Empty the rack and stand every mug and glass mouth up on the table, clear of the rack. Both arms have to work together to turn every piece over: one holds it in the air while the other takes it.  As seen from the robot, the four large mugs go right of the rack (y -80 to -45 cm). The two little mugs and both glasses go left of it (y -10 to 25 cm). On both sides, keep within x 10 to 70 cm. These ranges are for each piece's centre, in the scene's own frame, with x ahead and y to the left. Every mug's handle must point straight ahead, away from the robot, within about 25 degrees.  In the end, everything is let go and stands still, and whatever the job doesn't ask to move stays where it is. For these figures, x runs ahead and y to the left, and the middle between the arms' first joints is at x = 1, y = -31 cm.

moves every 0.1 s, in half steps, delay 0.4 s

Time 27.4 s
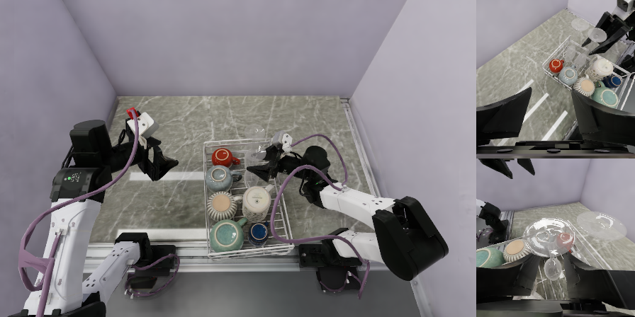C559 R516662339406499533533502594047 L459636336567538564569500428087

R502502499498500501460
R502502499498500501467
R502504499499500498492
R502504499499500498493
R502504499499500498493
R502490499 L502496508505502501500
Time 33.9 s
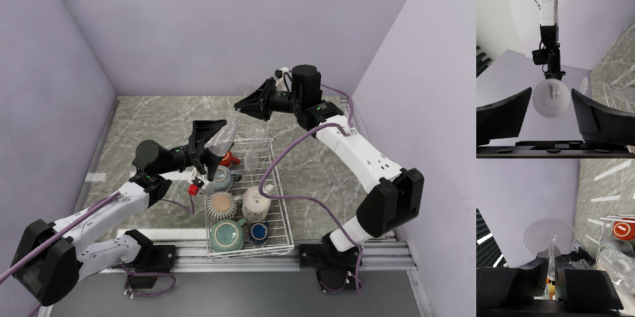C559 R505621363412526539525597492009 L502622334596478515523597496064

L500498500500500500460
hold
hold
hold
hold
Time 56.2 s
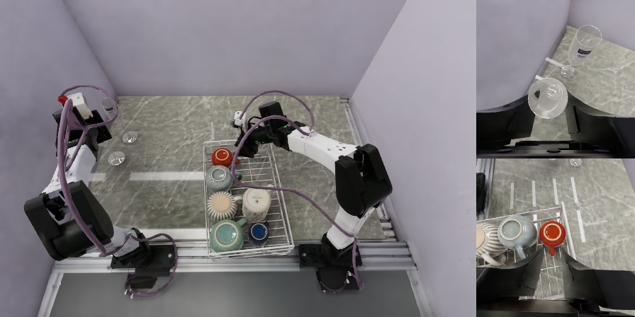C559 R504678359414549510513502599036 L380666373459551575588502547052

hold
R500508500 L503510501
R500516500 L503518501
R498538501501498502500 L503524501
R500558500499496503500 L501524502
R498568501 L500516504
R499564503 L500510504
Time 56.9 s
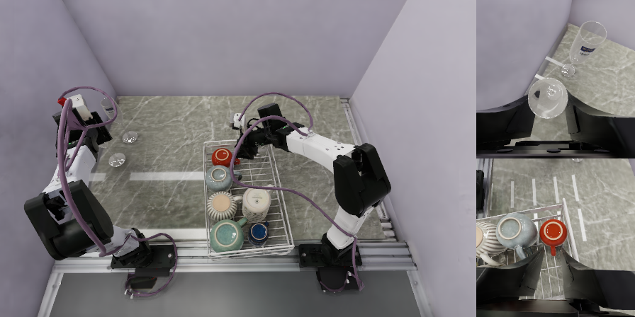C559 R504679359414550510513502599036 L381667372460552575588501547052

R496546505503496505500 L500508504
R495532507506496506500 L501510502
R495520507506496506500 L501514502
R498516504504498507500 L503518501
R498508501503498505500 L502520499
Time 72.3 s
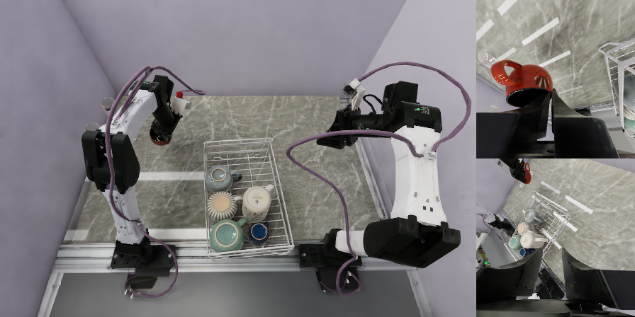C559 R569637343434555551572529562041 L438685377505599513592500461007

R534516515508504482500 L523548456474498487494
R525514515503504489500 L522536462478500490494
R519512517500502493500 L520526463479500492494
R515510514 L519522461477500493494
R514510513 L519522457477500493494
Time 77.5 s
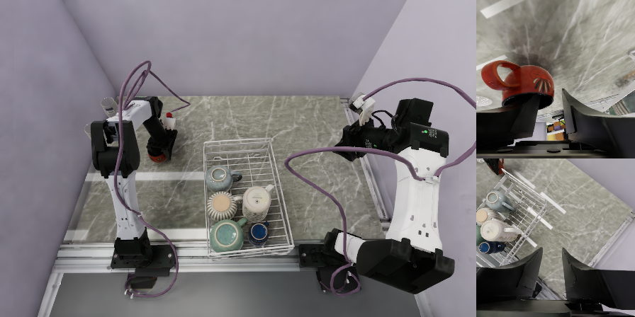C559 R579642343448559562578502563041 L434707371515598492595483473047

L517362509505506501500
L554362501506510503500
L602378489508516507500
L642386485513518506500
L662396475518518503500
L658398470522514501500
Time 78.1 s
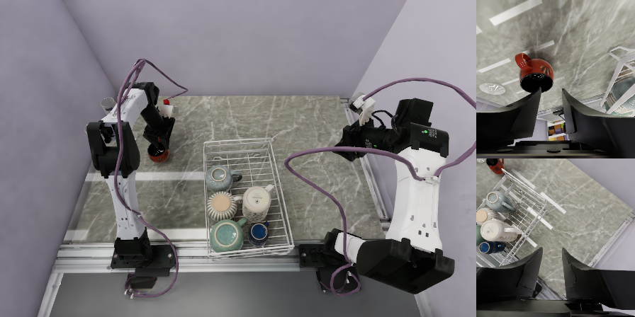C559 R579642343448559562578502563041 L435690378514599498594486470047

L647396463525508499500
L643390458529506495500
L638390447530504492495
L636392439531506489495
L636396428529506486493
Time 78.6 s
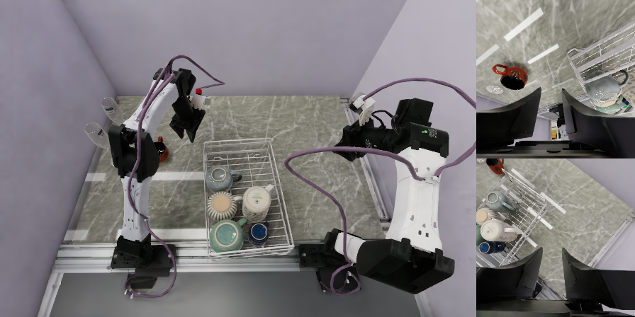C559 R579642343448559562578502563041 L468677375512599505587492452047

L634400420527506482500
L628404409525506479500
L624406402524506477500
L620414395523506475500
L620418393521506472500
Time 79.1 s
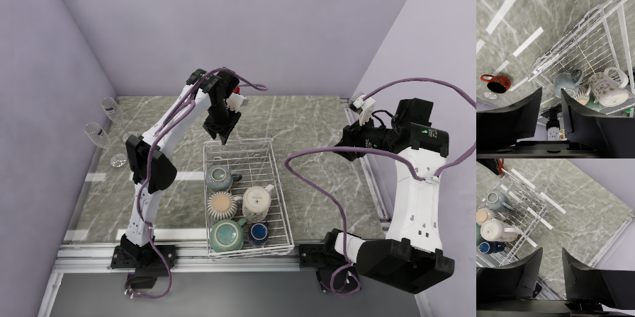C559 R579642343448559562578502563041 L499664363518597516580495441040

L615444391517504474500
L610466394514504476500
L582504427507500484500
L555536456503496494500
L528540493502492496500
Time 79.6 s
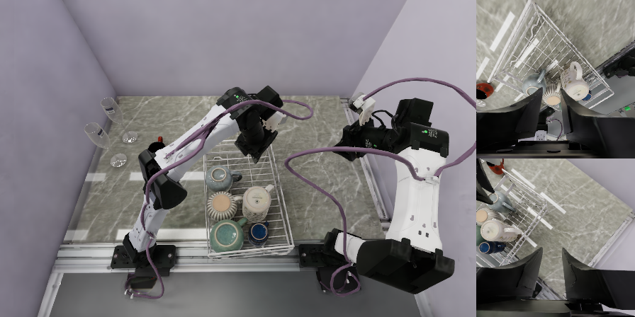C559 R579642343448559562578502563041 L525657339527594520572494431040

L513534518504488495500
L512508521507490492500
L511492519507492489500
L509478520507494489500
L507476517507494489500
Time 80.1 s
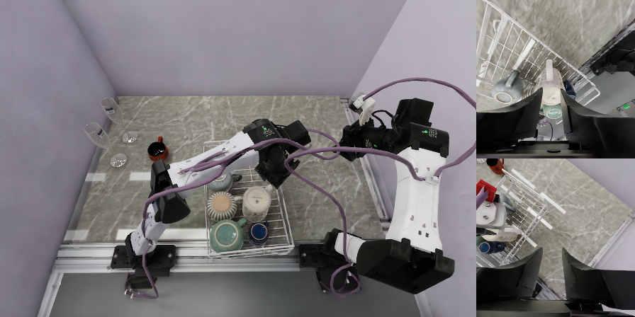C559 R579642343448559562578502563041 L535666325526595517569494428040

L505476516507494492500
L504476514507494492500
L501478513507494492500
L502478511505496493500
L501478509503498494500
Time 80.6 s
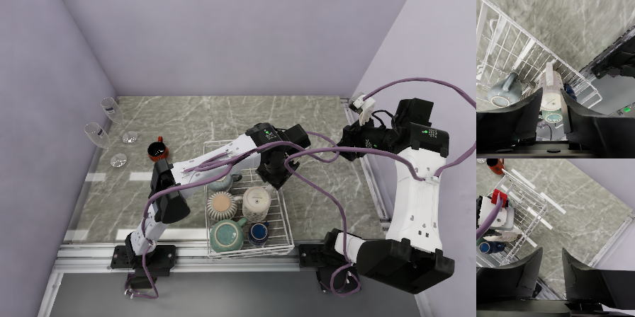C559 R579642343448559562578502563041 L536668326526595518570494429040

L497484506
L499490503
L500492500
L501494497
L501496497
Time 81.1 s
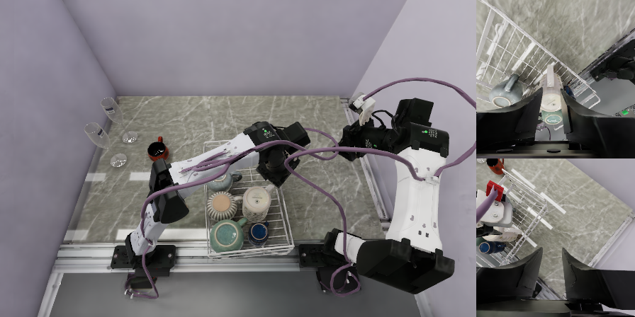C559 R579642343448559562578502563041 L536666328528594520571494430040

L501496497
L501496497
hold
hold
hold
L501502497
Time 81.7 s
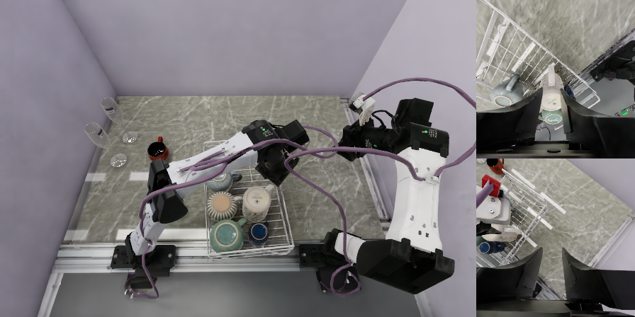C559 R579642343448559562578502563041 L536665328529594521571493430040

L501502497
L501502497
L498504497
L498506497
L498506497
L498518497497500506500
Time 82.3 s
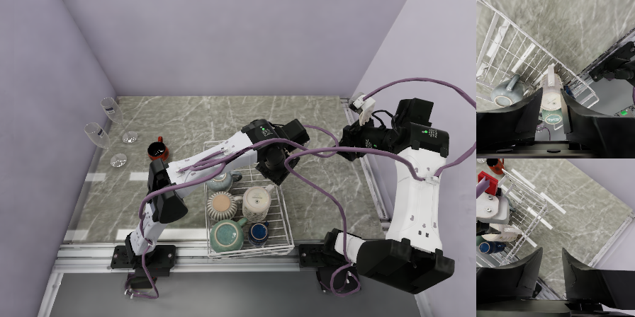C559 R579642343448559562578502563041 L536665328530593521571493430040

L498528497496500509500
L498554497491500517500
L501580497488500523500
L502604499485500530500
L501622497482500533500
L495612496483500531500
L494590494487500526500
L495568496491500519500
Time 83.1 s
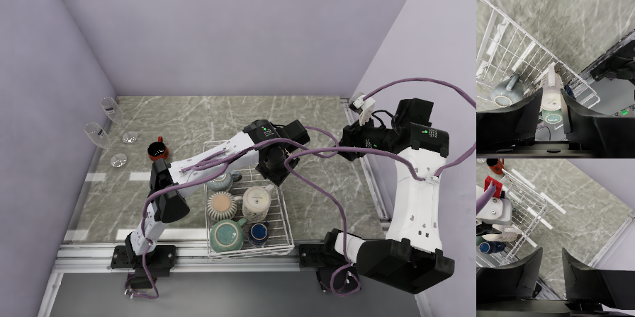C559 R579642343448559562578502563041 L536669328525595519572495430040

L498554497493500516500
L498546497494500513500
L495540496493500511500
L494536494494500510500
L494534494494500510500
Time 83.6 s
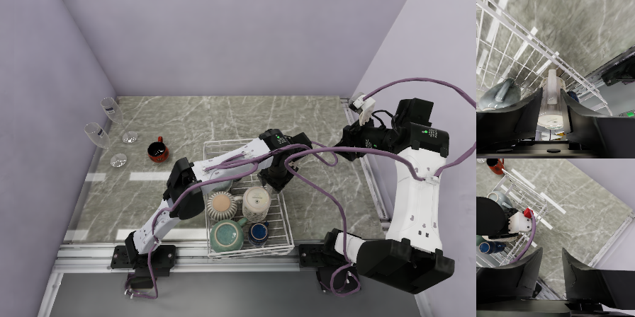C559 R579642343448559562578502563041 L536682328513598513572499431040

L495534496494500510500
L495534496494500510500
L495530496496500509500
L495520496497500506500
L496506498
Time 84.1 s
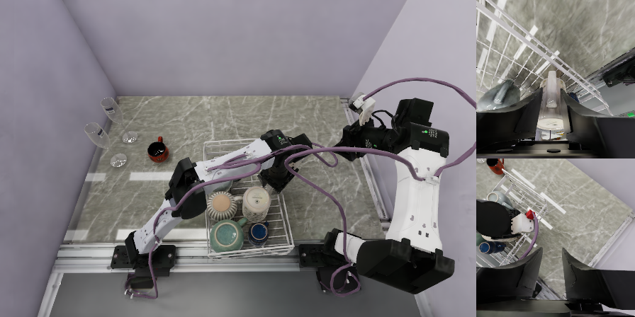C559 R579642343448559562578502563041 L536684328512599512572500431040

hold
hold
hold
hold
L500500500500500500461
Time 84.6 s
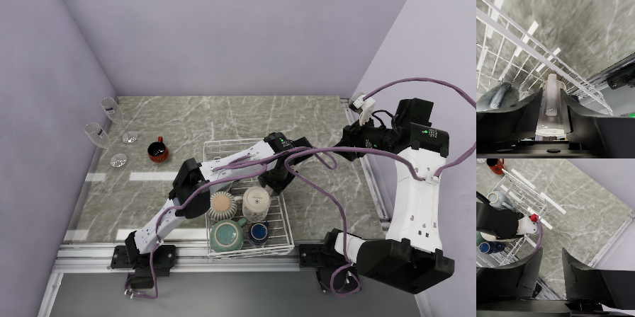C559 R579642343448559562578502563041 L536688328509599510572501431040

L500500500500500500461
L500500500500500500475
L500500500500500500484
L500500500500500500484
L500500500500500500484
L502486499503500494490
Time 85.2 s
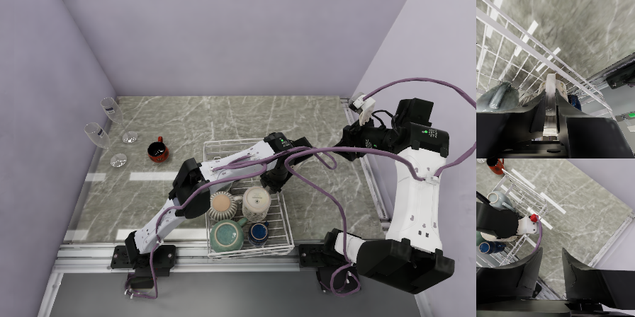C559 R579642343448559562578502563041 L536688327509599510572501431017

L503472498506500490490
L506440499512500477490
L510408497517500465490
R494496501502494499500 L515360498525498448490
R488492503505488497500 L528318500534498431490
R473484504510472494500 L535288500540498421490
R460480507517460493500 L540276502540498414490
R442476508522444490500 L536284507539500412490
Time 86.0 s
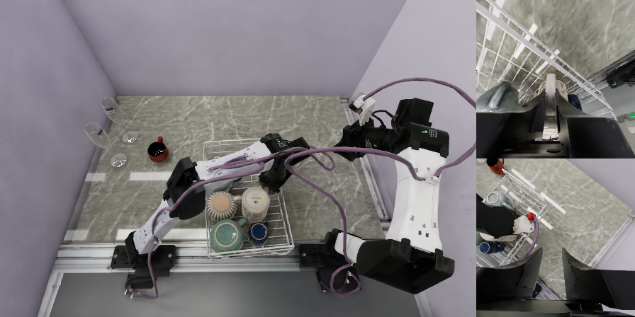C559 R579642343448559562578502563041 L534684327514598513572499431017

R432476507524434490500 L530298512535500413490
R426474504529430490500 L519308521531504410490
R422472501531428494500 L516304528531506406490
R420472494534428494500 L502306543532514400490
R416470491534428499500 L492302553537520397490
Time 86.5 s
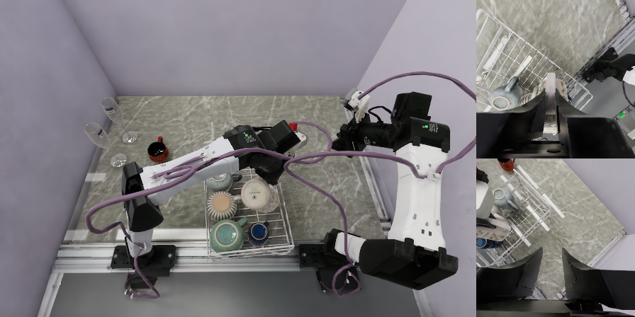C559 R573637345438555556561489578041 L536653325550581530568485429017

R412470484535428500500 L477316560545530399490
R409470479534428503500 L469324558553538404490
R405474468533428509506 L453346551562546413490
R402476460529428511506 L439360543572550421490
R404492438515434514505 L425380526578554431490
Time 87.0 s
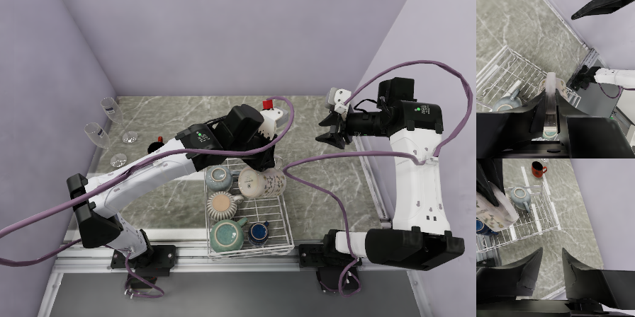C559 R560630346420547536522467592041 L530635332577554535558466426017

R407502424504440514500 L413394509586556441490
R427520431492458510500 L418404490585554451490
R446532448485474506500 L422414474585550459490
R465538472483488503500 L442416464577544469490
R475532485488496503500 L455422459569538476490
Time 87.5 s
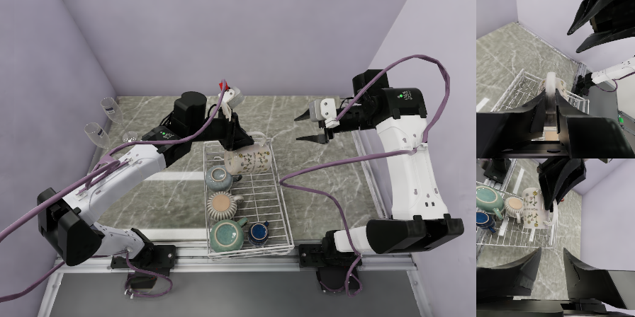C559 R541625339408539505483449585046 L512632347594519528532467411017

R482518492492498502500 L473422462558528480490
R490512494494500501500 L485428467548520483490
R493510495494500501500 L491434473540514486490
R494514494491500501500 L492438479537510488490
R495514491491500501500 L493442483534506487490
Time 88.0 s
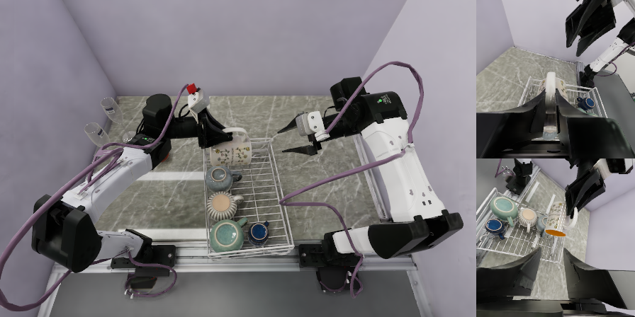C559 R536628334407538496477452585046 L502630346599504514514483402017

R495514491490498499500 L492446486532504488490
R496512493491498501500 L493450488529502490490
R497508495 L494460494523500491490
R498506497 L498474501515500494490
R499506498 L500488507510498497490
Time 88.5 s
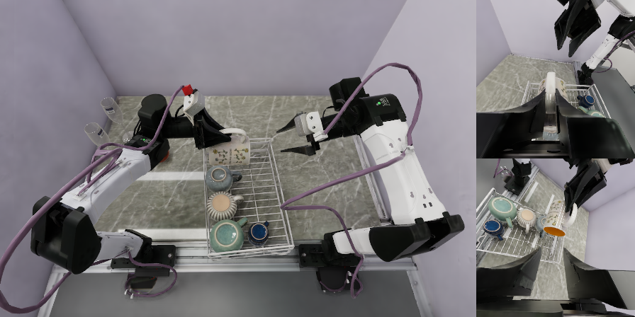C559 R535629334407537496477453585046 L501627343600500509509491401017

L501498509
L502504508
L502504508
L501506506
L503506505
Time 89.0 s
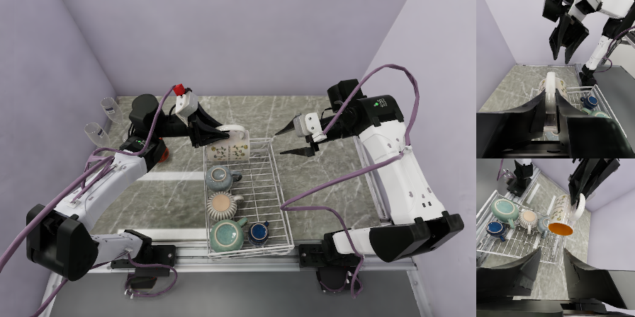C559 R535629334407537495477454586046 L500621341600495507507502400017

L503506505
L503506505
L503506505
L502504503
hold
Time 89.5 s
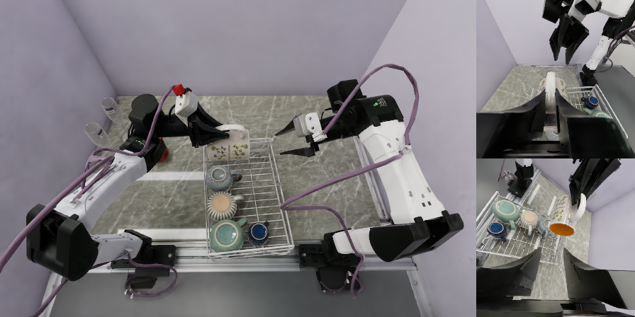C559 R535630334407537494477455586046 L500621341600495507507502400017

hold
hold
hold
hold
hold
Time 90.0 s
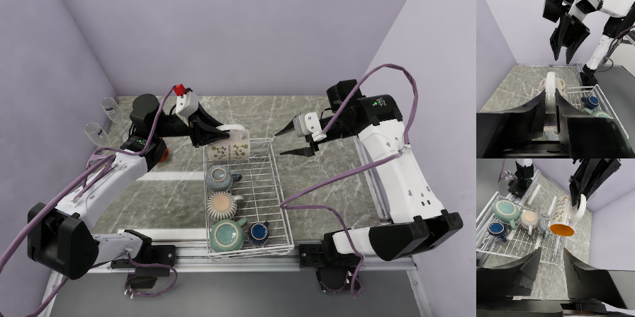C559 R535630334407537494477456587046 L501622342600495507507501400017

R486488513507502508500
R471480526512502516500
R461488525511500523500
R459498517511500531500
R466506506508500533500
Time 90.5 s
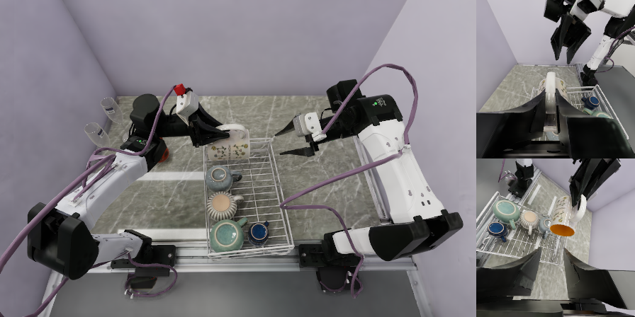C559 R534630334407537494477455586046 L501622342600496508508501400017

R470506501507500535500
R474496503510498533500
R477494504509498532500
R479486503512498528500
R480486502511498526500
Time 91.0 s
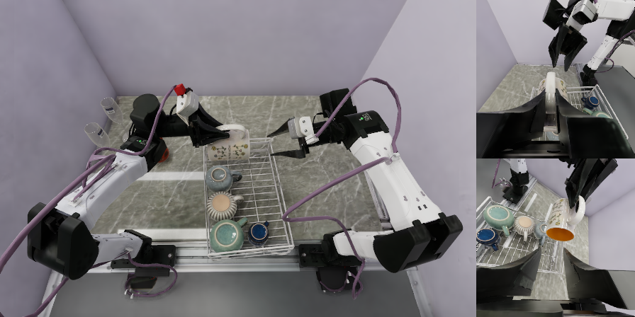C559 R529636335403524494484454587046 L501622342600496508508501400017

R481482499514500524500
R484482500513500522500
R484480500513502522500
R485478502515504521500
R482490508512508521500
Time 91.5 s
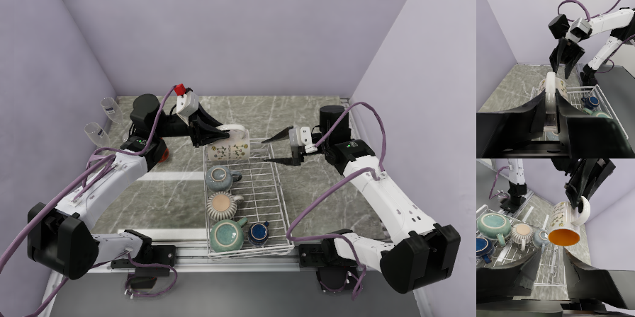C559 R525641334401509493490454588046 L501622342600496508508501400017

R480500514508512518500
R463512517504512514500
R447518517499512510500
R438508517501510509500
R442504520502512508500
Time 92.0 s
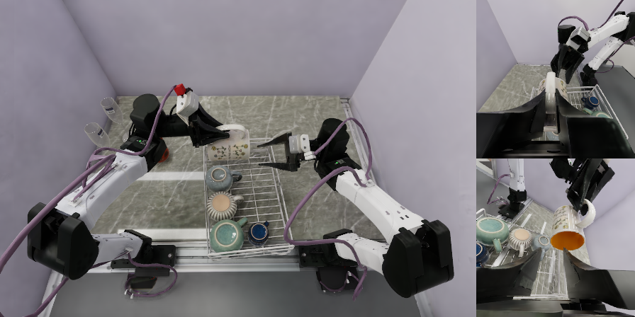C559 R522645333400499490492452587046 L501622342600496508508501400017

R456498523503514505500
R466492525503516505500
R480484525506516506500
R488480528508516507500
R494476529508516507500
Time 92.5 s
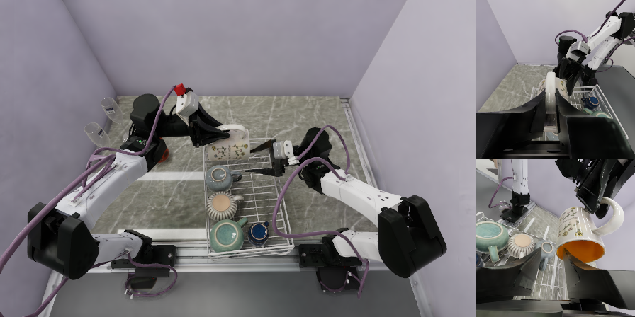C559 R511651331401498485488455589046 L501622342600496508508501400017

R495474526508516507500
R495474526508516507500
R495474526508516507500
R495476524508514507460
R497478518506510506460
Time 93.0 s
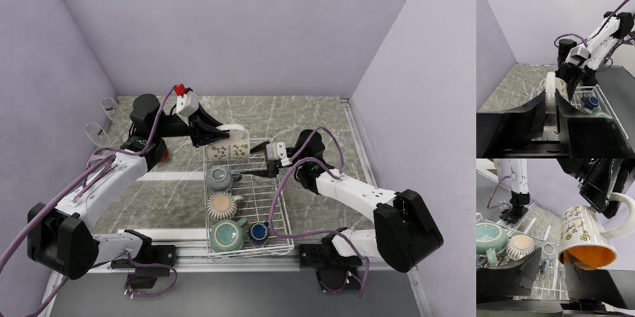C559 R509652331401498486488456589046 L501622342600496508508500400017

R498484513505506504466
R499494503498502501493
R499496503498502501493
R499496503498502501493
hold
